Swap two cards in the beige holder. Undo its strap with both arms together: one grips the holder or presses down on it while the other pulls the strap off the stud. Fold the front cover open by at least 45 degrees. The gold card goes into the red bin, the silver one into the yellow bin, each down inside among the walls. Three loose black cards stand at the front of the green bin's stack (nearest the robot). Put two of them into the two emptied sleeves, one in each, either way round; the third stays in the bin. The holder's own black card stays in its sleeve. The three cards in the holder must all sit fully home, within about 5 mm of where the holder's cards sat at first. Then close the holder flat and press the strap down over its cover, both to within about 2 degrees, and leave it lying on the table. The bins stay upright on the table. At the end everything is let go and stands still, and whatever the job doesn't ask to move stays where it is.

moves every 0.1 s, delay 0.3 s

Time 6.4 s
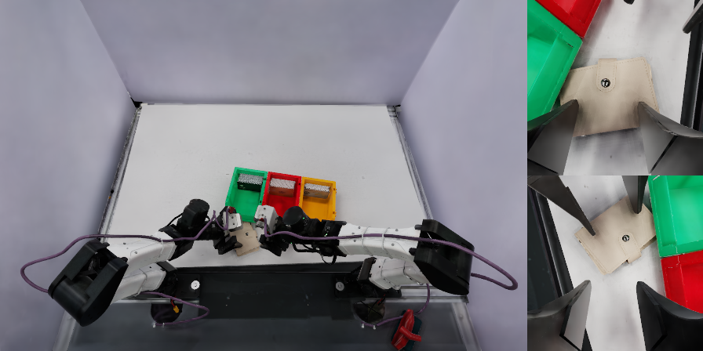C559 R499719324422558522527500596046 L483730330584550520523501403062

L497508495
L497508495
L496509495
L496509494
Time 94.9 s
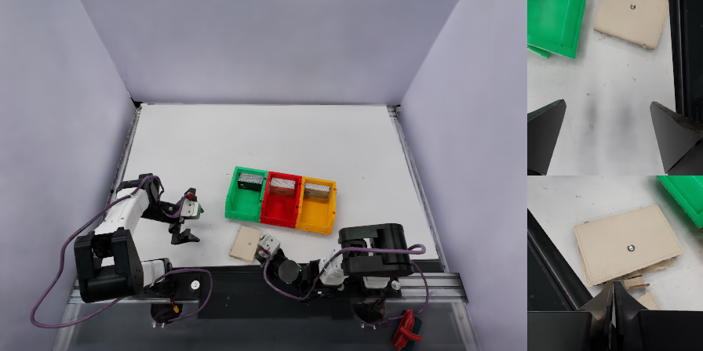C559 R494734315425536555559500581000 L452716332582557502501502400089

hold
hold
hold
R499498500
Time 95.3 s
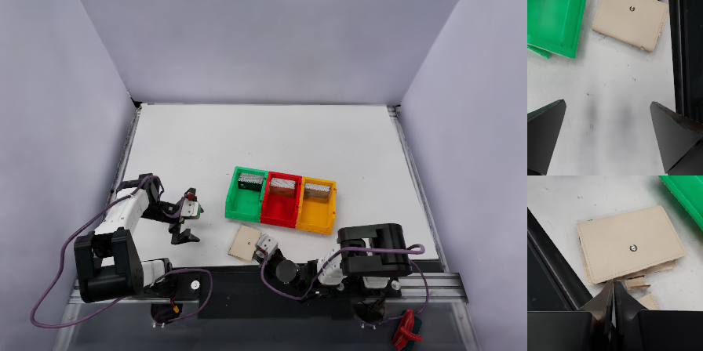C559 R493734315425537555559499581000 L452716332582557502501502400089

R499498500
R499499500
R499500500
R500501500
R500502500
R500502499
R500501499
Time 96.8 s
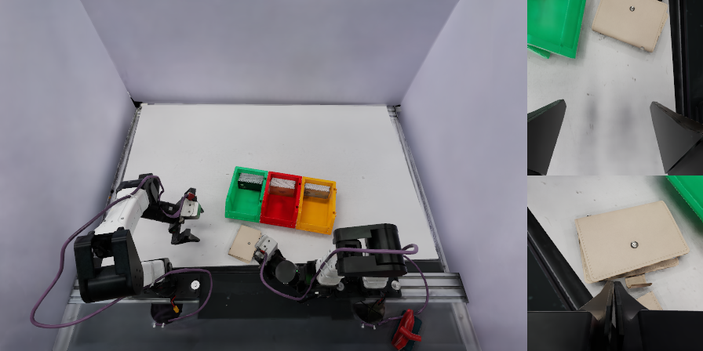C559 R493735315425537555559499581000 L452716332582557502501502400089

hold
hold
R500501501
hold
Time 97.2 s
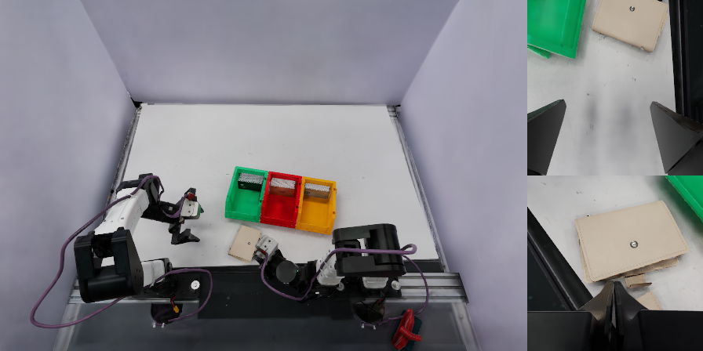C559 R493735315425537555559500581000 L452716332582557502501502400089

R498501501
R497501501
R496501501
R496501501
R495501502
R494501502
R494501502
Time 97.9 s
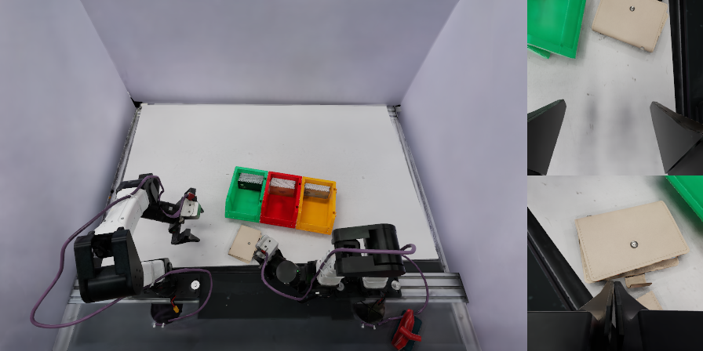C559 R493735315425536555559500581000 L452716332582557502501502400089

R495501502
R495501501
R496501501
R496501501
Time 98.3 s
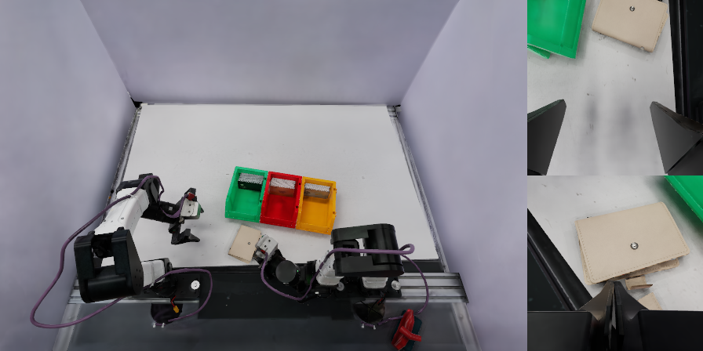C559 R492735315425536555559500581000 L452716332582557502501502400089

R498501500
hold
hold
hold
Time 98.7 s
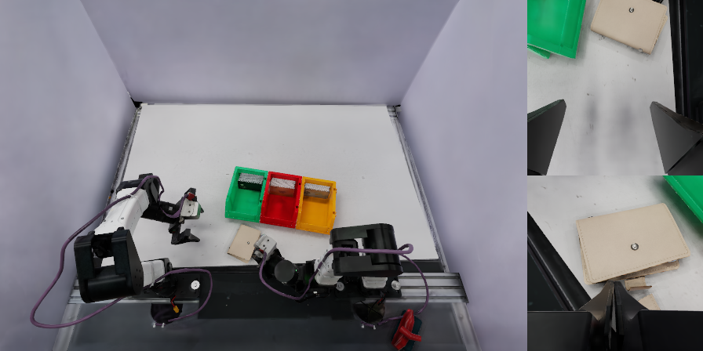C559 R491735316425536555559500581000 L452716332582557502501502400089

hold
R500500499
R500499499
R501498500
R501498500
R501498500
R501498500
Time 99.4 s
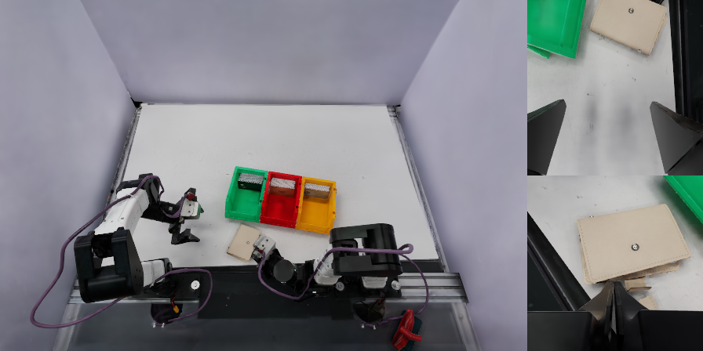C559 R491735316425536555559499581000 L452716332582557502501502400089

R501498500
R502498500
R501498500
R501498500
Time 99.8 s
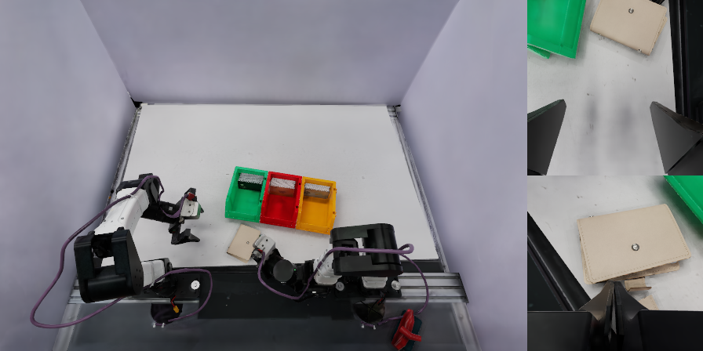C559 R491735316425537555559499581000 L452716332582557502501502400089

R501498500
R500498500
R500498500
R500498500
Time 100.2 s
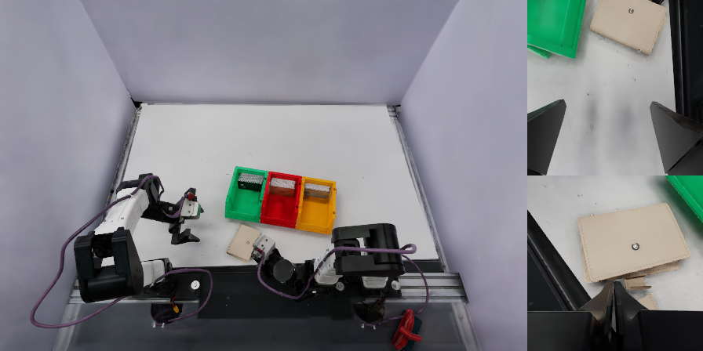C559 R491736315425538554558499581000 L452716332582557502501502400089

R500498500
R500498500
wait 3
R500499500
R499499501
R498499502
R498498502
R497498502
R496498502
R495498502
R495498502
R495498502
R495498502
R495498502
R494498501
R495498501
R496500500
hold
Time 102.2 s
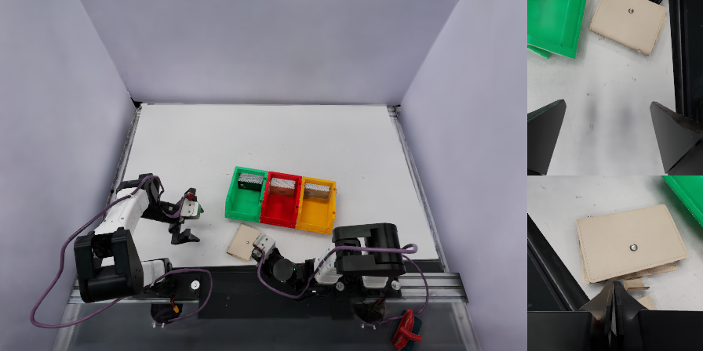C559 R491735316425537555559499581000 L452716332582557502501502400089

R501503499
R501503499
R501503500
R501503500
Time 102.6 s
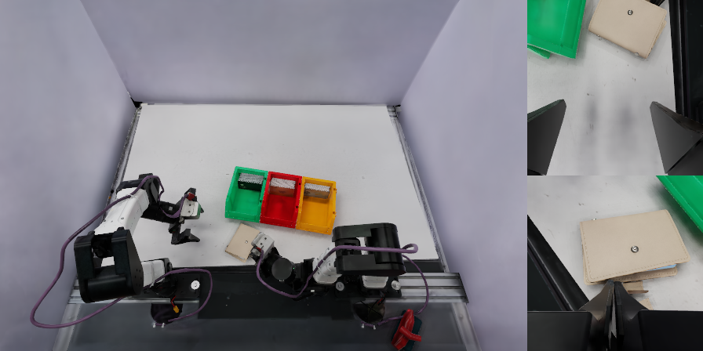C559 R490734316425536555559500581000 L452716332582557502501502400089

R501503499
R501502500
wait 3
R500499500
R500498500
R500496500
R499494500
R498491500
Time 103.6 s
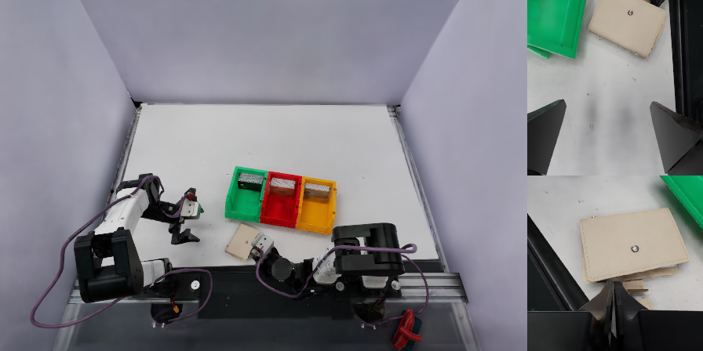C559 R490735316425537555559499581000 L452716332582557502501502400089

R497488500
R497487500
R497486501
R497488500
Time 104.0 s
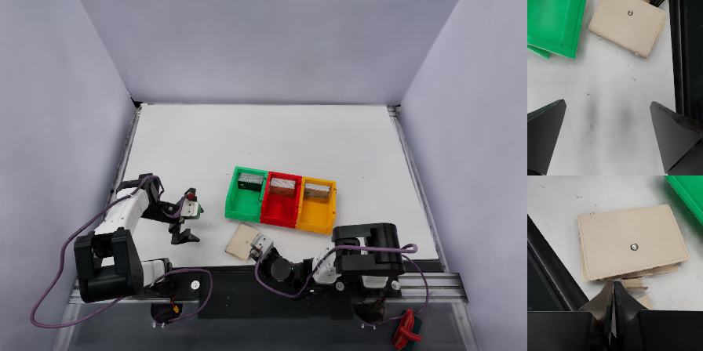C559 R490735316426539555558498581000 L452716332582557502501502400089

R498490500
R498491500
R498491500
R497491500
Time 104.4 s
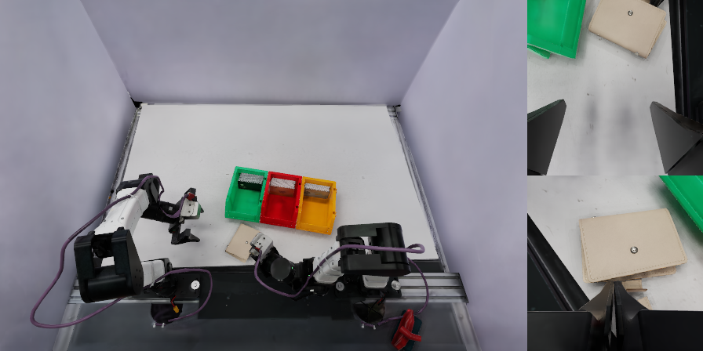C559 R490734316426539555558498581000 L452716332582557502501502400089

R498492500
R498495500
R499498500
R500499500
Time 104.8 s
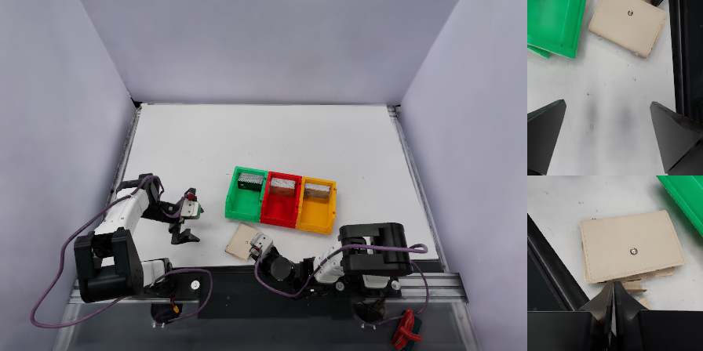C559 R490733316425538555558499581000 L452716332582557502501502400089

hold
R502496499 L504504500500502500500
R504493498 L509507500500504500500
R506491497 L517514501500507500492
R509493497 L522520501499509500492
R515499499500501497500 L525526501498509500486
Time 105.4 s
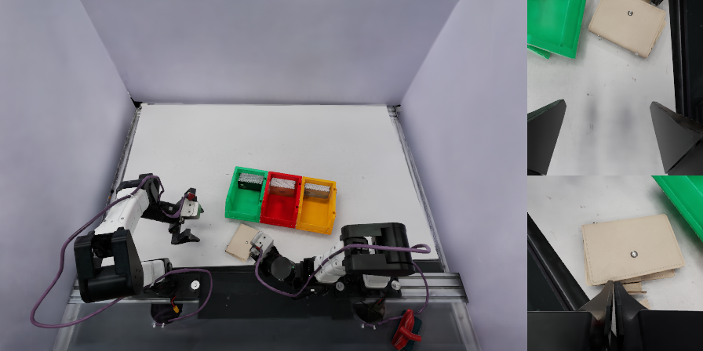C559 R489731316424536555558500581000 L453716332582558501499503400089

R520504500500501496500 L526528502498509500491
R525508501501501495500 L525526504499508500488
R527510501501501495500 L523524506499507500494
R522511502501501495500 L515518506500503499500
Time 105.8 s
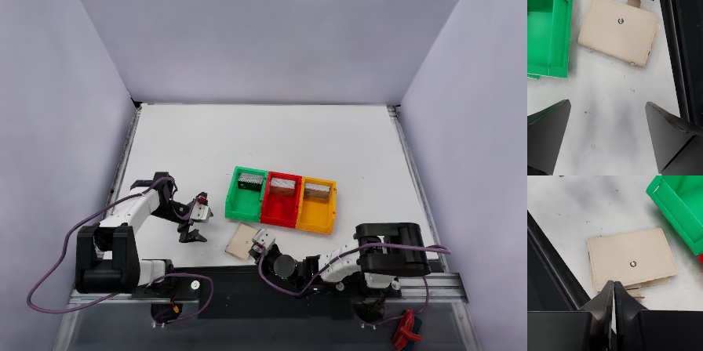C559 R490725316423533555558502581000 L459720331581558492488502401076

R522510503501501495500 L510516504
R522509503501501496500 L507514503500499499500
R520510502501501495500 L506511501
R516510502501500496500 L506512500
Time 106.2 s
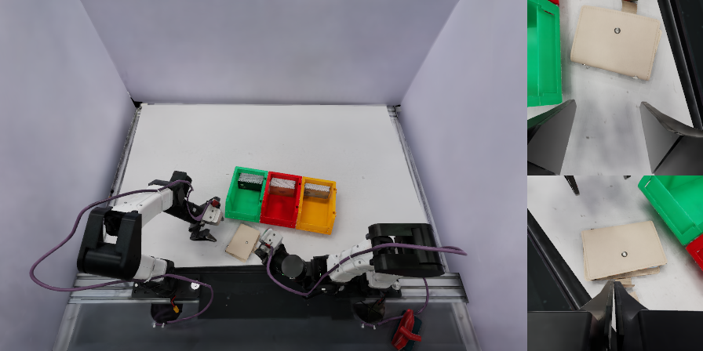C559 R494725316423533555558502581000 L466726332580559485479502402067

R511511502501501495500 L506513499
R511513502501501495500 L505512498
R509511501500500496500 L505512498
R509511501500500496500 L504512499
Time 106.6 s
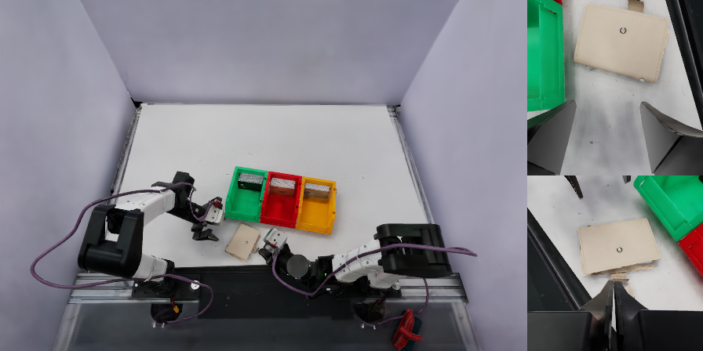C559 R497724316423533555558501581000 L467728333580559485480503402067

R508510501500500496500 L504512497
R505507500 L504513497
R502504500 L505513497
R502504500 L504512498
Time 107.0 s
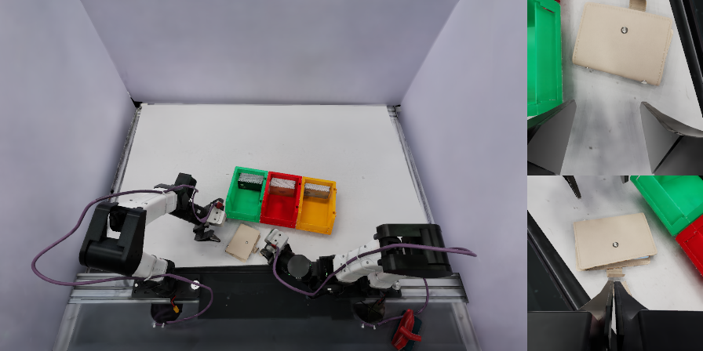C559 R499726316424534555559500581000 L468731333580559485480503402067

R501503500 L504509498
R501503499 L502507499
R500502499 L502506498
L501506496
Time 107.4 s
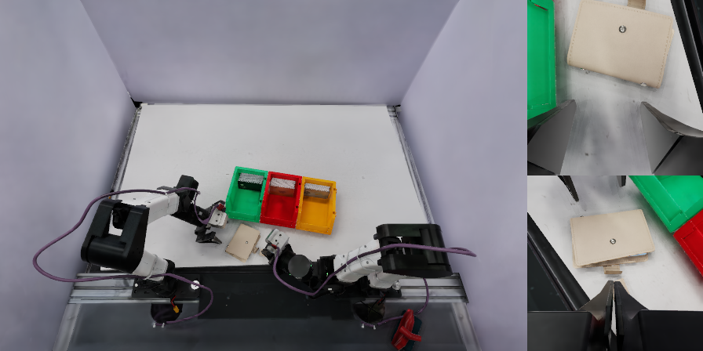C559 R499726317424535555559499581000 L469733332580559485480502402067

L501505496
L501505496
L501504497
L502502498
